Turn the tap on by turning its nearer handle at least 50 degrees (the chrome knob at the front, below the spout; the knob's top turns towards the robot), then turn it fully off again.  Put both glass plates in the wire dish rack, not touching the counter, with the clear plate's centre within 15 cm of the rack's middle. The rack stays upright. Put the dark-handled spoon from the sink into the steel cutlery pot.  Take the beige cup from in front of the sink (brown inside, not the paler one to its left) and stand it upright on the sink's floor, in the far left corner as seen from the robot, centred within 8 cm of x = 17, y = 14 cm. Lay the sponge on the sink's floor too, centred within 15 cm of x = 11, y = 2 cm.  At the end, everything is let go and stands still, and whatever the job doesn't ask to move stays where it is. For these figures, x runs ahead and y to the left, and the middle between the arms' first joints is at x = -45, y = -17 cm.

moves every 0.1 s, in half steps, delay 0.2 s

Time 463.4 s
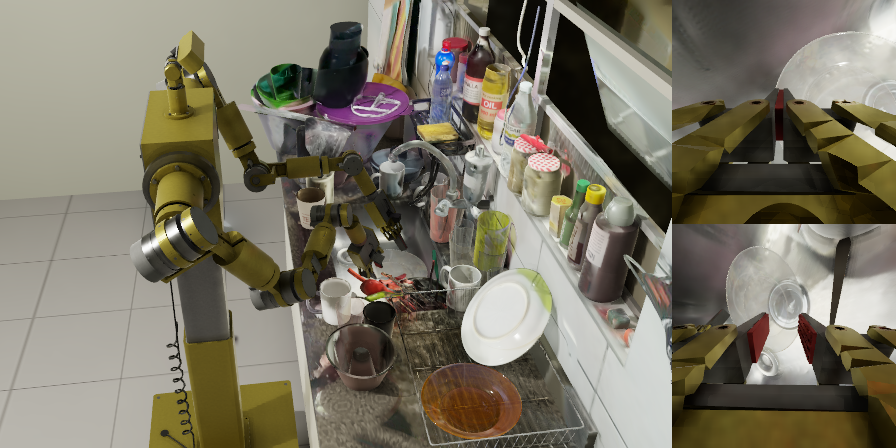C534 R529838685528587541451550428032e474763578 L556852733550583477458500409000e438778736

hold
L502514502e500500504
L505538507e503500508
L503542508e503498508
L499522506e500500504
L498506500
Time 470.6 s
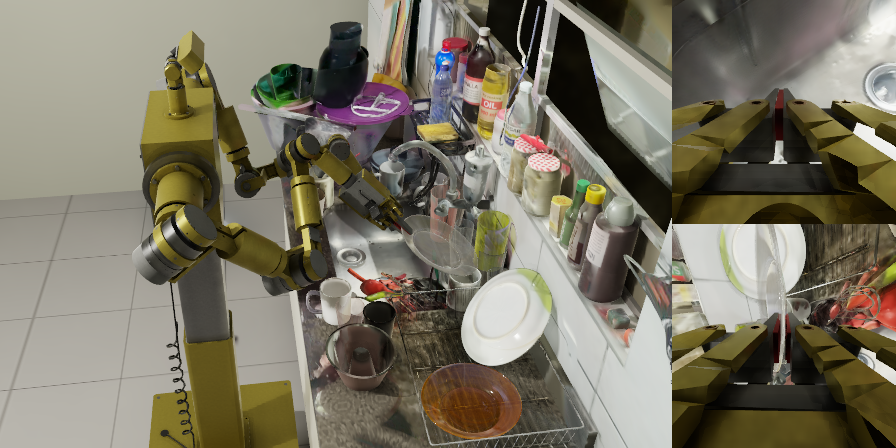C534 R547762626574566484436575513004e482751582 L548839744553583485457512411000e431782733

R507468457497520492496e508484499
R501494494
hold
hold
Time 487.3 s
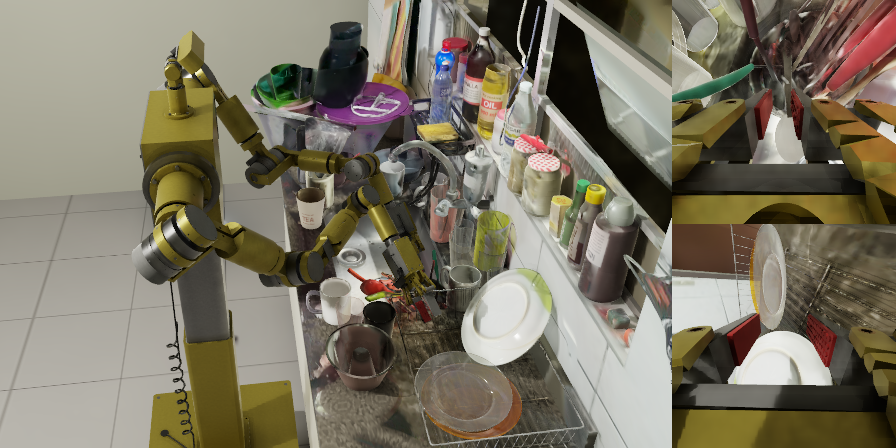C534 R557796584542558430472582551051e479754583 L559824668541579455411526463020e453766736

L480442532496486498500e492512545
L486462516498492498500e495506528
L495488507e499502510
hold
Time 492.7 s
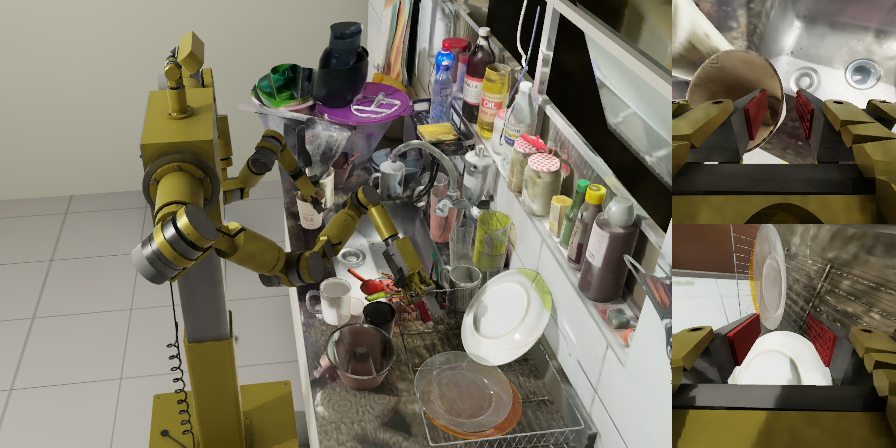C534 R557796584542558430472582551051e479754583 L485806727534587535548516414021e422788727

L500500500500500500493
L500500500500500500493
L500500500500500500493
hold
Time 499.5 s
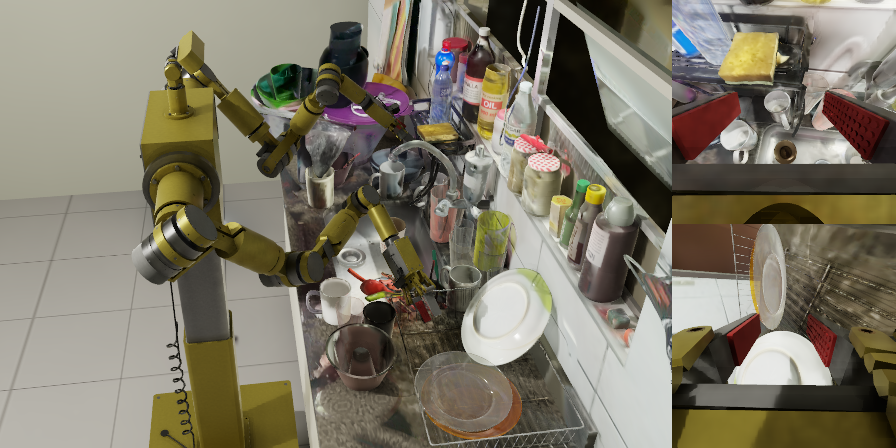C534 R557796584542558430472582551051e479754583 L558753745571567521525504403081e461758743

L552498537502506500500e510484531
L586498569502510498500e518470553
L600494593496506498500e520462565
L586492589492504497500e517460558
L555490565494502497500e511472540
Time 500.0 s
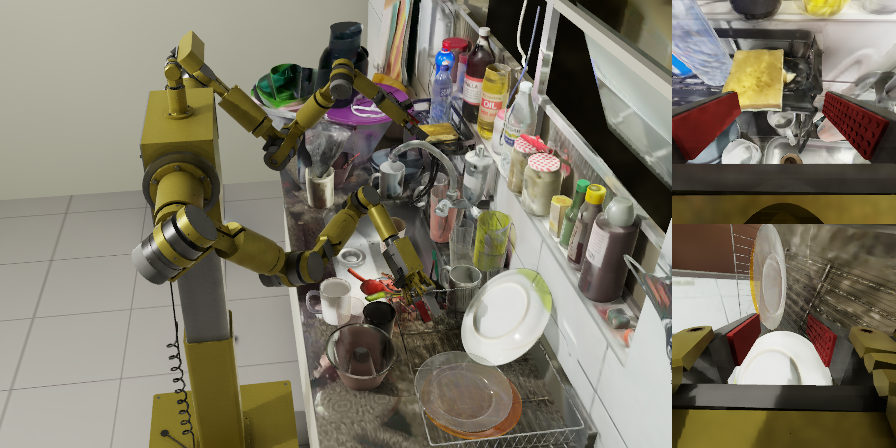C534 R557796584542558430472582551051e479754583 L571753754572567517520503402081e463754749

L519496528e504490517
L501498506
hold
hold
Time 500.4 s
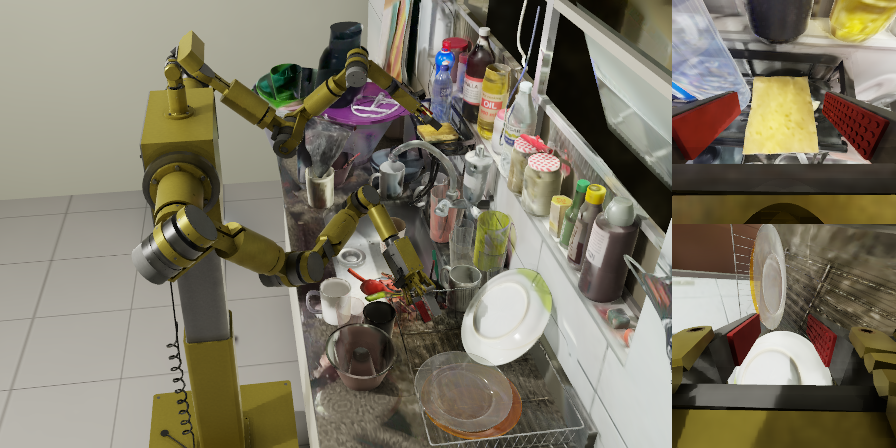C534 R557796584542558430472582551051e479754583 L581751765574566514518500402081e465749756

hold
L502516500e494510499
L504546502e486526498
L502556502e484528498
L500530500e494512499
L500508500
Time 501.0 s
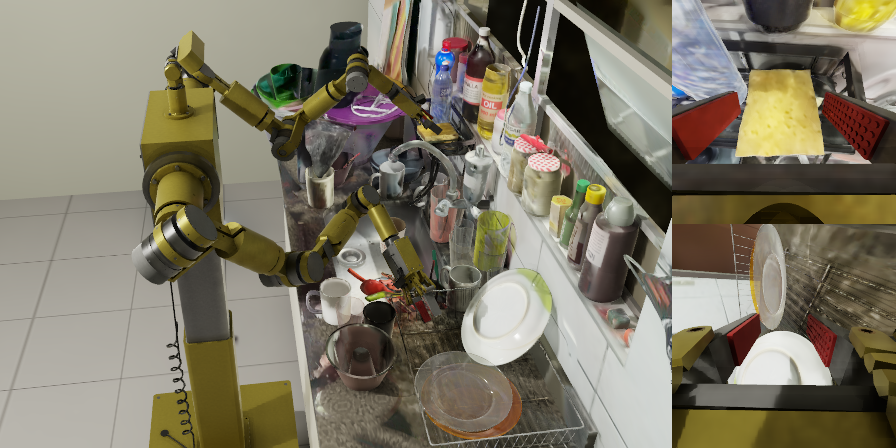C534 R557796584542558430472582551051e479754583 L582757765574566514518500402081e464751756

hold
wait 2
L500500500500500502495
L500500500500500502495
L500498500500500500495
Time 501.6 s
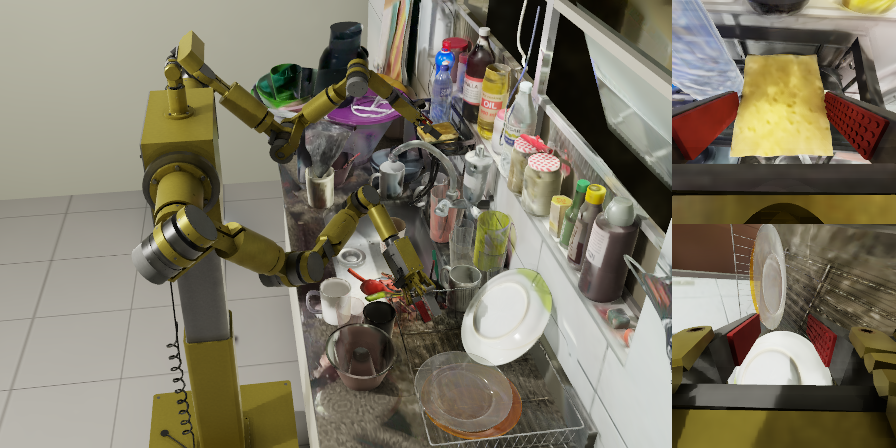C534 R557796584542558430472582551051e479754583 L581759765573567514518500402081e462753756

L498500500500500500490
L500500500500500500490
L500500500500500500490
L500500500500500500490
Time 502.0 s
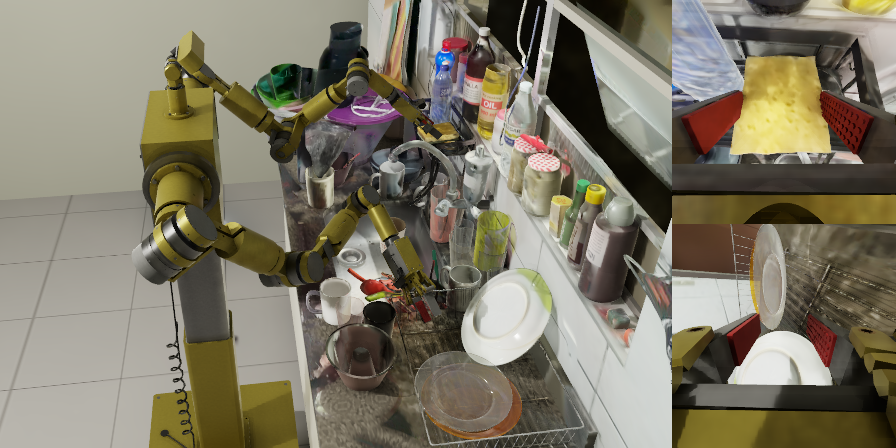C534 R557796584542558430472582551051e479754583 L581759765573567514518500402073e463753756

L500500500500500500495
L500500500500500500495
L500500500500500500495
L500500500500500500505
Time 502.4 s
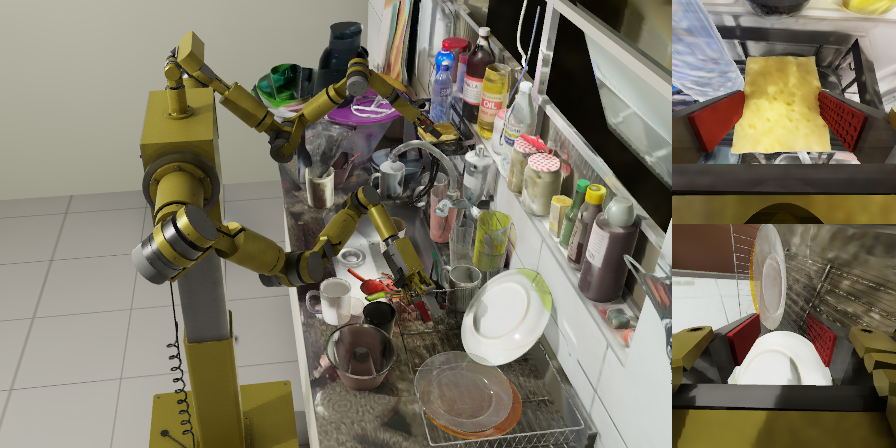C534 R557796584542558430472582551051e479754583 L581759765573567514518500402072e463753756

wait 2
L486478498e504494498
L458436497e510484497
L454428496e510482499
L478464497e504492500
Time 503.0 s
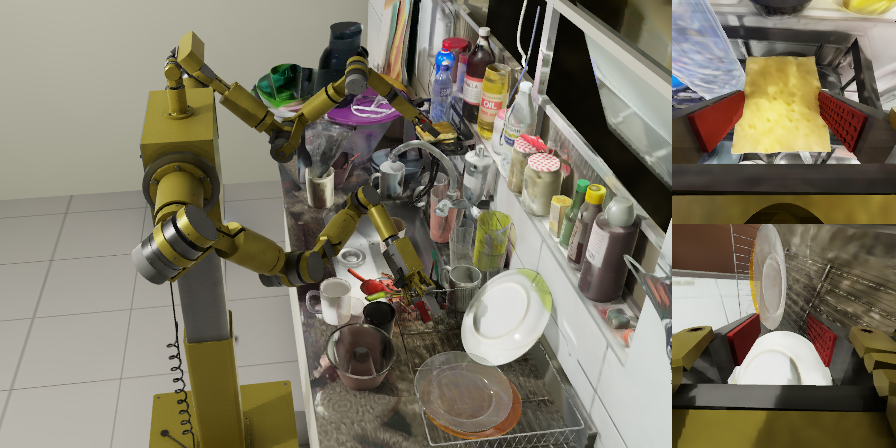C534 R557796584542558430472582551051e479754583 L578756765572568514519501402072e463752756

L498490498
hold
hold
hold
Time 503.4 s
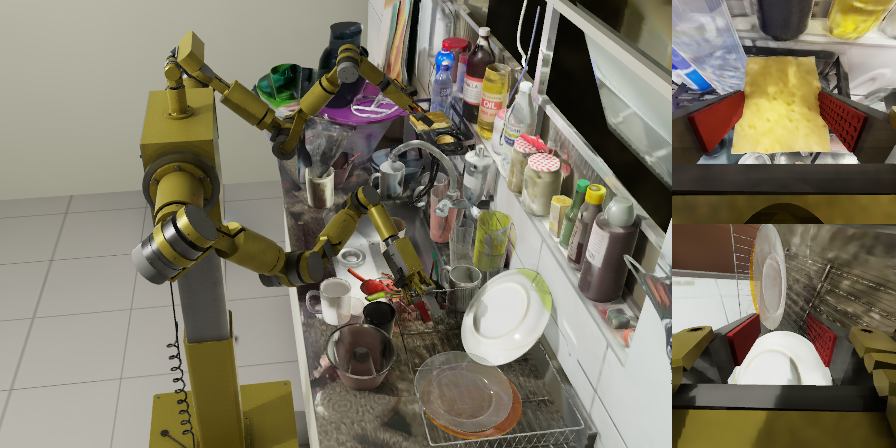C534 R557796584542558430472582551051e479754583 L574749765573567514519500402072e464750756

hold
L490504497e496508502
L466514484504498502500e490520503
L438528464509494505500e484532502
L413540449511494507500e477542503
L396550441509496507500e471548503
L389552436507498507500e468548502
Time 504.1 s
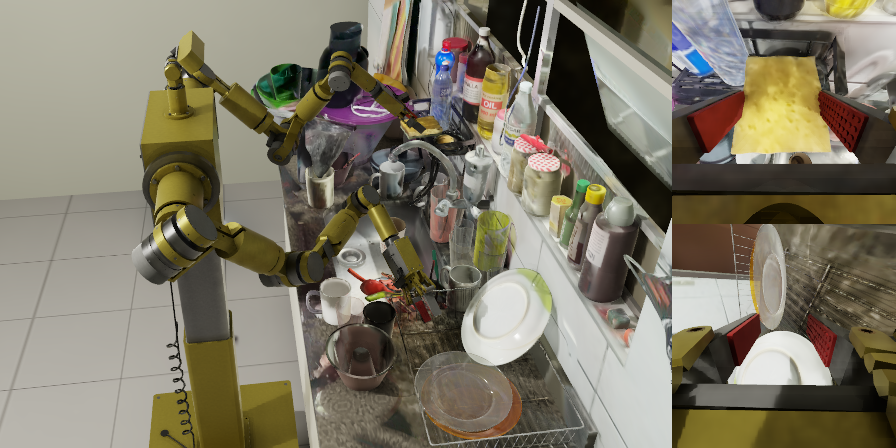C534 R557796584542558430472582551051e479754583 L564753759571568519521505402072e462755756

L394554443503500506500e470544500
L411546457501500506500e472536499
L443530473e482522500
L481510490e492508501
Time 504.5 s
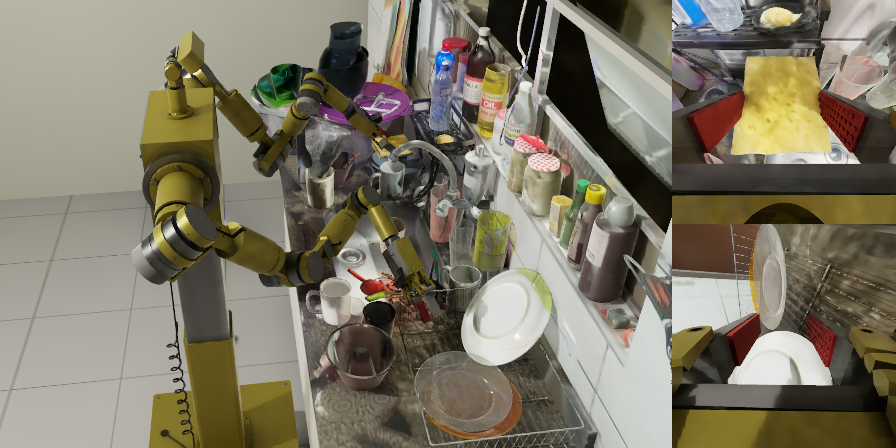C534 R557796584542558430472582551051e479754583 L541763747567571523523510403072e456764757

L496502500
hold
hold
hold
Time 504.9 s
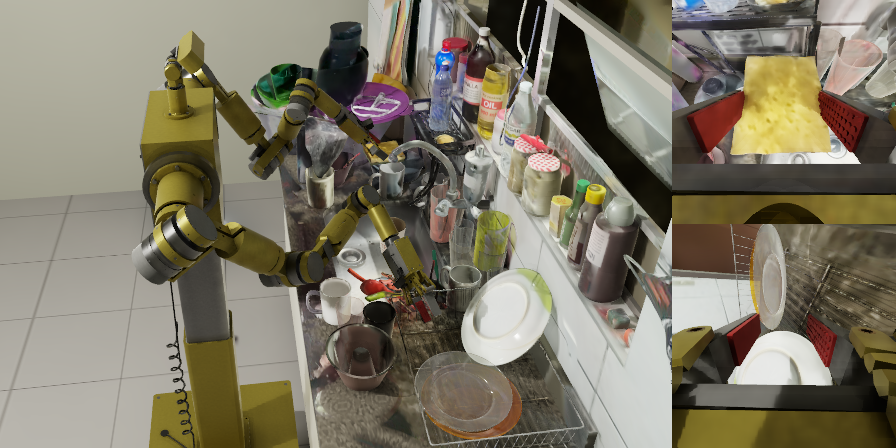C534 R557796584542558430472582551051e479754583 L536766745566571523523510403072e454766757

L507510495e498504500
L519538480e490512499
L531576459500498502500e480522498
L535616442e472530495
L533646427502500504500e465536494
L520680418501502506500e461538491
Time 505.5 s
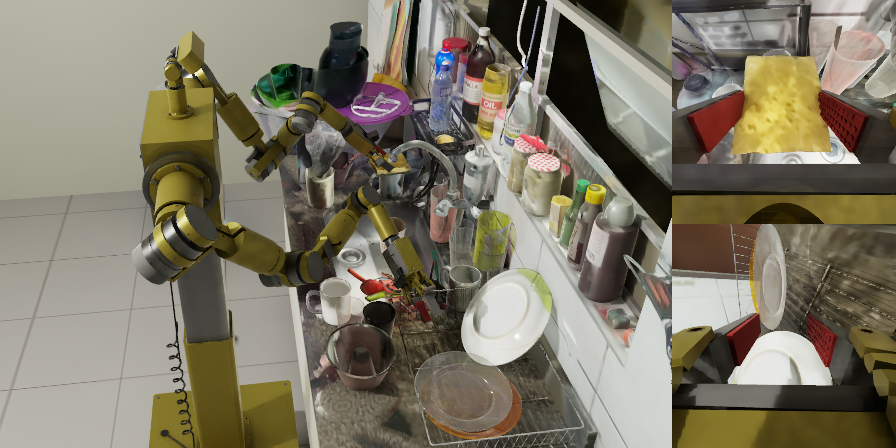C534 R557796584542558430472582551051e479754583 L542777738566571523524509403072e451770756

L501698411499506506500e455540492
L478704413499510508500e453538492
L459694424497510510500e457534493
L449672437497508510500e463528493
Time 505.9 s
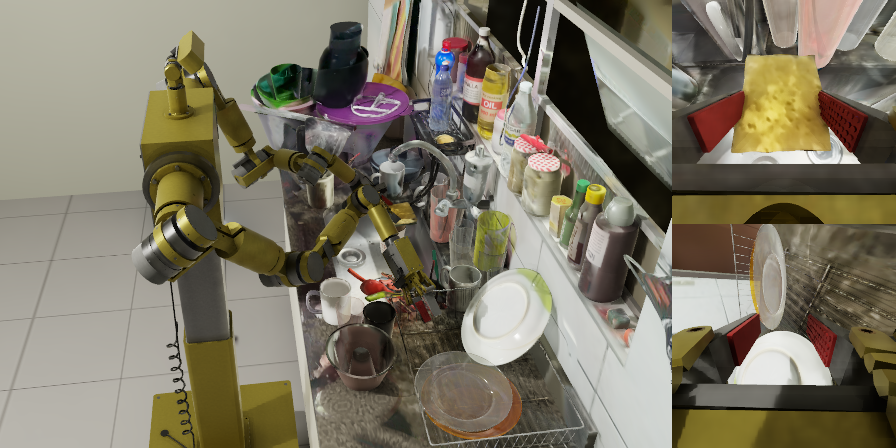C534 R557796584542558430472582551051e479754583 L546815720565573520521509403072e443777755

L453630452497508508500e470520494
L467580472500506504500e480512498
L485530492e492504499
L496506500
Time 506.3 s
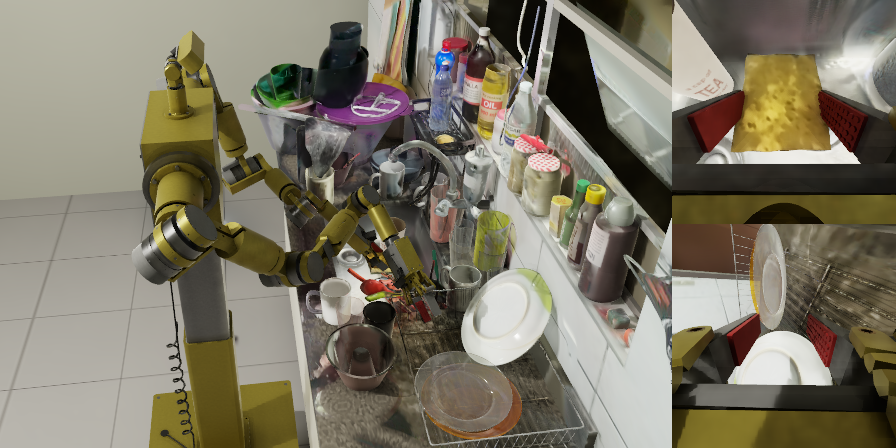C534 R557796584542558430472582551051e479754583 L537847707562577515514507401072e435783753

hold
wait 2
L505512505497494496500e496502503
L512538514490488487500e483510510
L510544517490488487500e478512513
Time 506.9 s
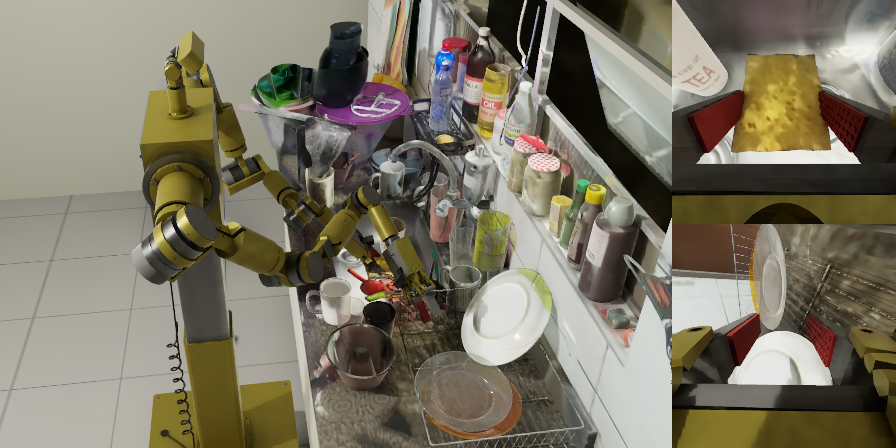C534 R557796584542558430472582551051e479754583 L536850706562577515515507401072e434784754

L499526512497494496500e489506507
L500506502
hold
hold
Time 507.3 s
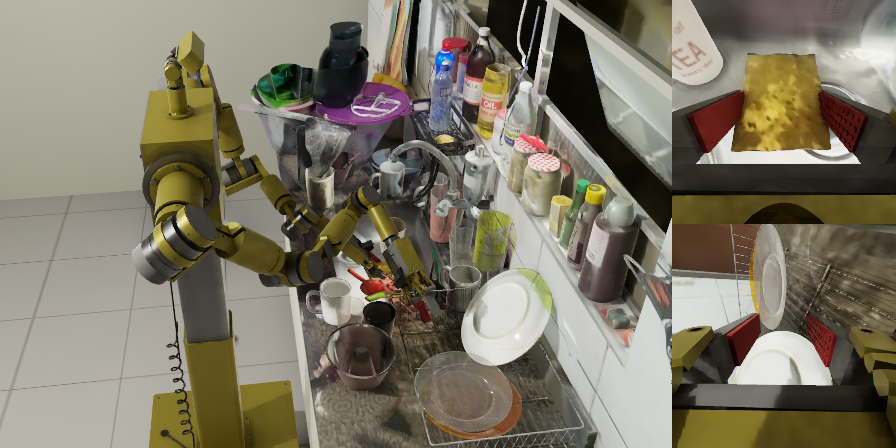C534 R557796584542558430472582551051e479754583 L537856709566574515522500402072e432785755

hold
hold
L500500500500500500514
L500500500500500500511
L500500500500500500509
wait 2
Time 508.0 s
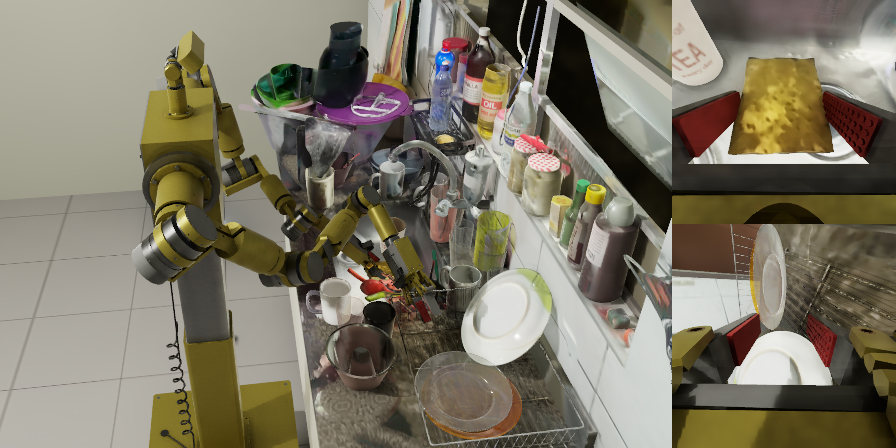C534 R557796584542558430472582551051e479754583 L537856709566574515522500402079e432785755

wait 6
L500490500e500500502
L500470500e500500502
L500468500e500500502
L500484500e500500500
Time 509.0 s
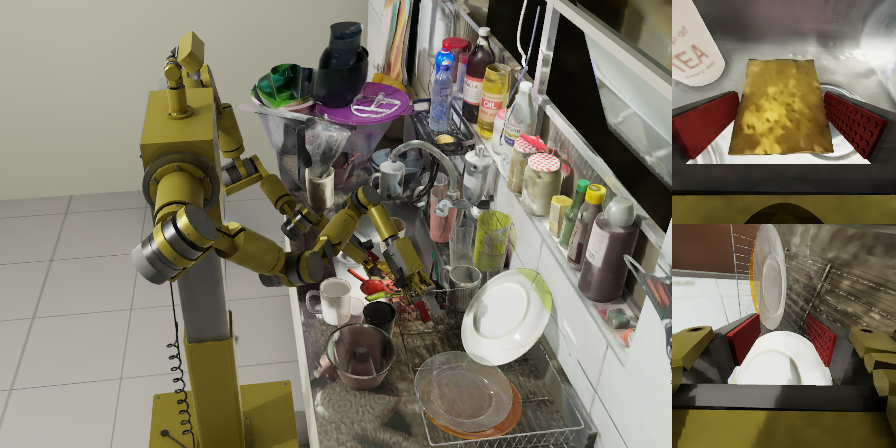C534 R557796584542558430472582551051e479754583 L537855709566574515521501402080e432785755

L500496500
hold
hold
hold
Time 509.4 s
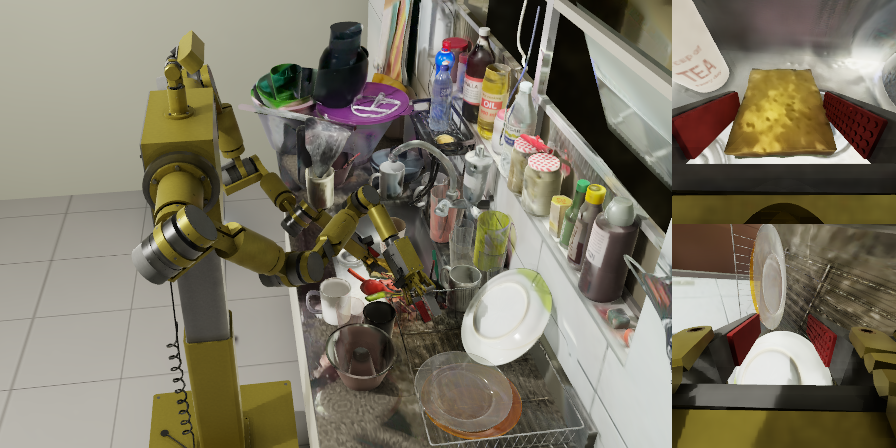C534 R557796584542558430472582551051e479754583 L537852709566574515521500402080e432785755

hold
hold
L498466486498498498500e499502492
L488392464491490491500e497504475
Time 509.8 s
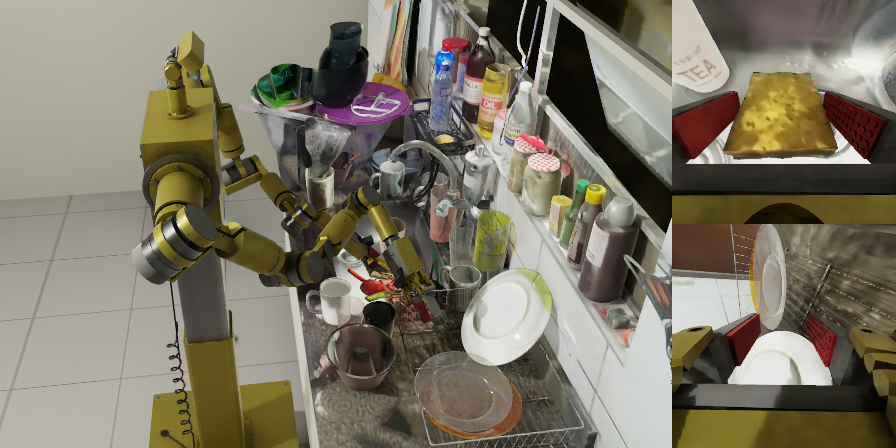C534 R557796584542558430472582551051e479754583 L537852709566574515521500402080e432785755

L477344455484484486500e494506465
L478380469485488490500e493504471
L488448486490496497500e495502487
L496492498
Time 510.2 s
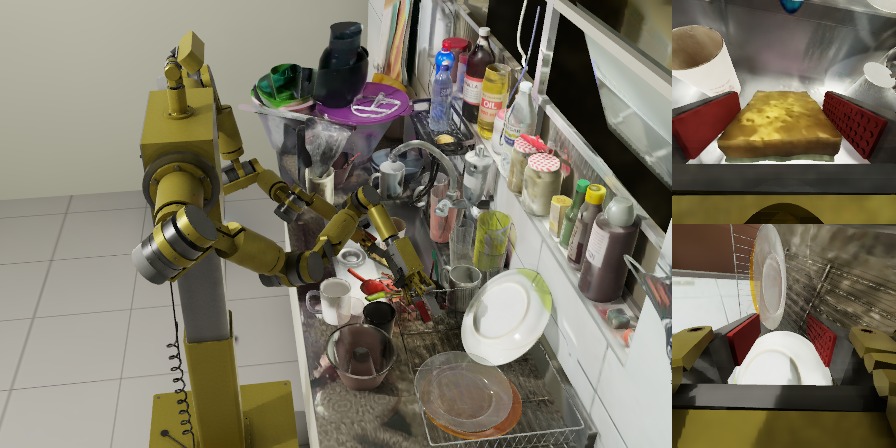C534 R557796584542558430472582551051e479754583 L534829703570570516529492405080e431785750

hold
hold
hold
hold
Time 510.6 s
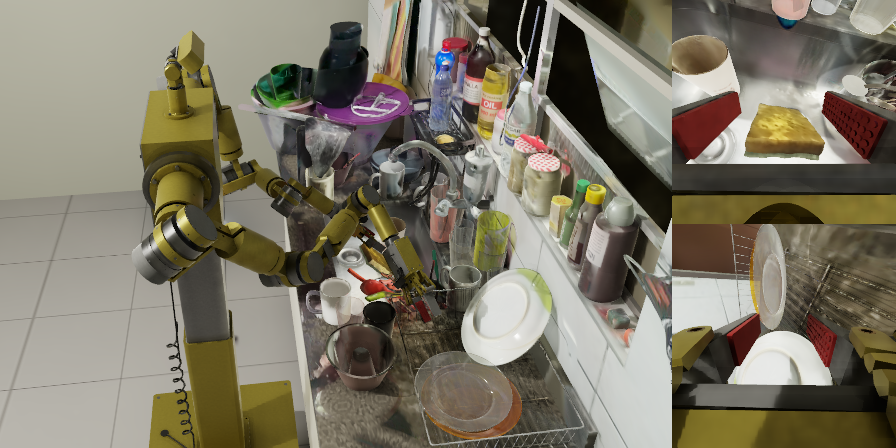C534 R557796584542558430472582551051e479754583 L533825702570570514530489405080e431786749

hold
hold
hold
hold
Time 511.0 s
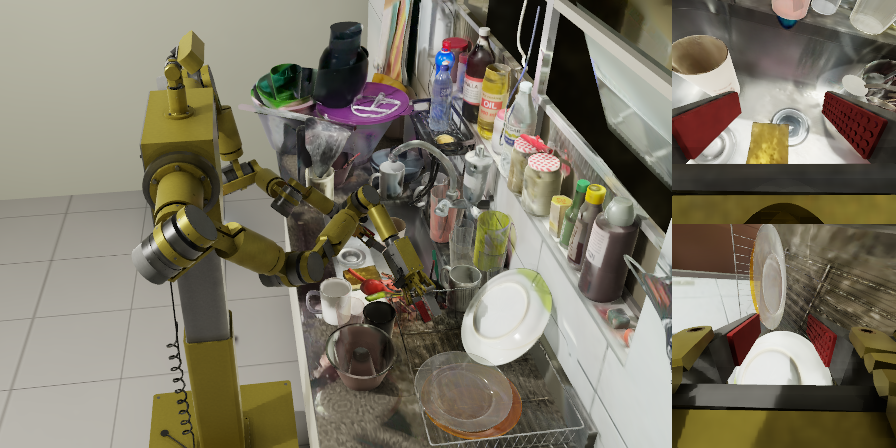C534 R557796584542558430472582551051e479754583 L533825702570570514530489405080e431786749

hold
hold
hold
hold
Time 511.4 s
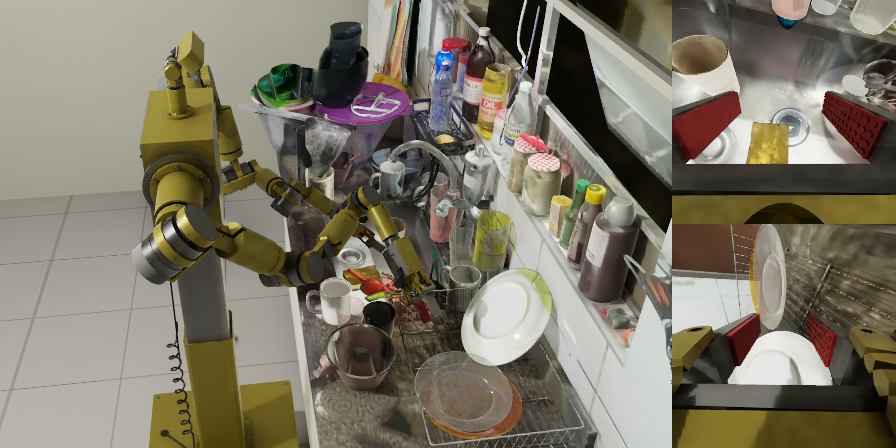C534 R557796584542558430472582551051e479754583 L533825702570570514530489405080e431786749

hold
hold
hold
hold
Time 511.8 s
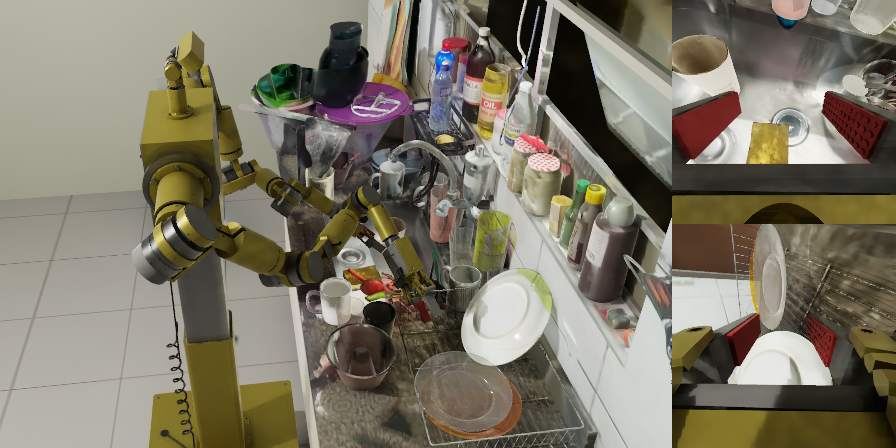C534 R557796584542558430472582551051e479754583 L533825702570570514530489405080e431786749

done
